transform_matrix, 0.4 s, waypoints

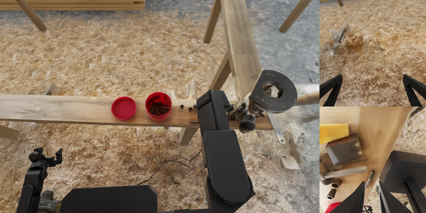R 562 -532 35, -4 19 -98, -98 -19 0, 23. L 508 277 -201, 82 10 -56, 2 -99 -14, 99. Base. Camera 322 -354 732, 41 0 -91, -4 -100 -3
right matrix: 0.188 -0.981 -0.037 0.562 -0.963 -0.192 0.188 -0.532 -0.191 0.000 -0.982 0.035; gripper: 0.023
left matrix: 0.568 0.018 0.823 0.508 -0.108 -0.989 0.096 0.277 0.816 -0.144 -0.560 -0.201; gripper: 0.099
base: 0.000 0.000 0.000

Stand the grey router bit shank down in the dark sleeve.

right matrix: 0.178 -0.983 -0.032 0.562 -0.964 -0.181 0.195 -0.530 -0.197 -0.004 -0.980 0.013
left matrix: 0.568 0.017 0.823 0.508 -0.108 -0.990 0.096 0.276 0.816 -0.143 -0.561 -0.201
